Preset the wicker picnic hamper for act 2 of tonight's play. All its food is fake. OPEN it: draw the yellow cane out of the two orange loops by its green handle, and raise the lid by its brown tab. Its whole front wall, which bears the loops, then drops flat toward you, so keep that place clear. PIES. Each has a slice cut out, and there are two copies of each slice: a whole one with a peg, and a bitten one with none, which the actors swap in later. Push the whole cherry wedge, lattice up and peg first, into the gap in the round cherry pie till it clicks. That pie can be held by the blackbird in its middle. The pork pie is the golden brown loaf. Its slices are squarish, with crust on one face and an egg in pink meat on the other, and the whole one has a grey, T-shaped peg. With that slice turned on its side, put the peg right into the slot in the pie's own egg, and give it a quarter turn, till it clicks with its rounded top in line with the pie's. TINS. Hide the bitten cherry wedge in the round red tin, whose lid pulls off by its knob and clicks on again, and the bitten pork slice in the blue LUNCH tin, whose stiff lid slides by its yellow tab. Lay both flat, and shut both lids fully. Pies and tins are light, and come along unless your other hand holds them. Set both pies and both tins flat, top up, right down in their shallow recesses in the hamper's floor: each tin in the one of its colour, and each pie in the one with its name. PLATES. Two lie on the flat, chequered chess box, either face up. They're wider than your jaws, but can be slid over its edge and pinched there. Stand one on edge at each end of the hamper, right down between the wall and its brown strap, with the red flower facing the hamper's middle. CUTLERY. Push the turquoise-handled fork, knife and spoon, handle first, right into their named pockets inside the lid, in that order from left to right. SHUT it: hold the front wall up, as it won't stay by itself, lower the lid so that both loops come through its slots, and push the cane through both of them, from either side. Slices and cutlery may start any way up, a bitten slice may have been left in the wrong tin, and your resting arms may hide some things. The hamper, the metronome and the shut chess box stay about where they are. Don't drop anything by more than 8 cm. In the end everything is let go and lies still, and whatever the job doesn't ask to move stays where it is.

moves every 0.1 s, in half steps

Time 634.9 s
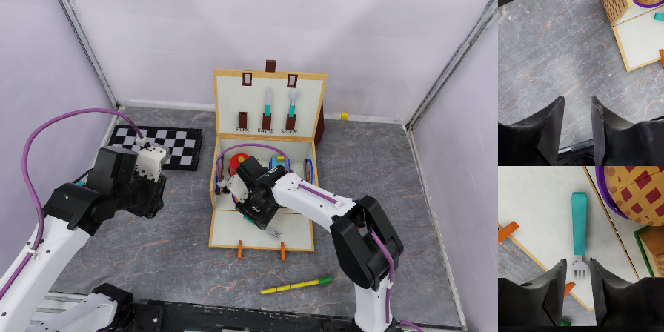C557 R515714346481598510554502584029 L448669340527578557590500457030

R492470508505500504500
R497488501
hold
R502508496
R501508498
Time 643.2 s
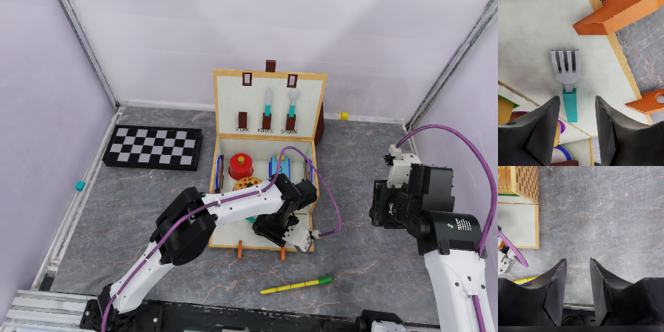C557 R582667334499577563600501501029 L516718342496600496445495417040

L503514514
L501510513
L502506512
L502504512
L500504511
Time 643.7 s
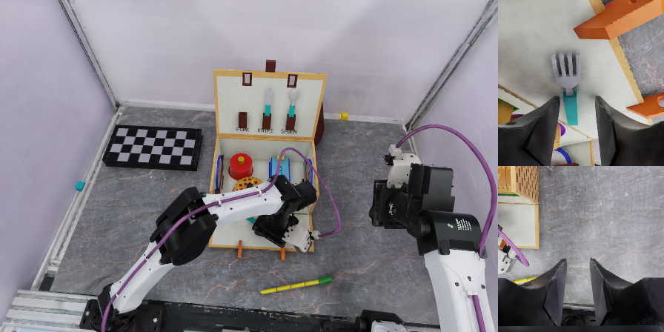C557 R582667334499577563600501501029 L516719343497600496445495417040

L500504511
L501504509
L501500509
L499502508
L500500506
L500502506
L501500507
L501500507
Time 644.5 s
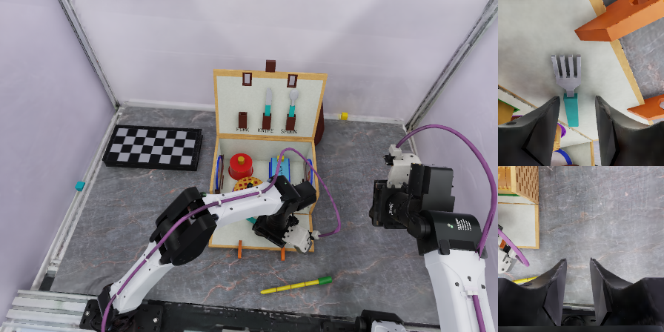C557 R582667334499577563600501501029 L516719343498600497445496417040

L500500506
L500500506
L500500506
L500500506
L501500509
L502500512
L502500512
L502500512
L502500512
L502500512
L502500512
L502500512
L502500512
L502500512
L502500510
L502500510
L502500510
L502500510
L502500510
L502500510503500499460
L502500510503500499460
L500500506502500501474
L500500496501502503487
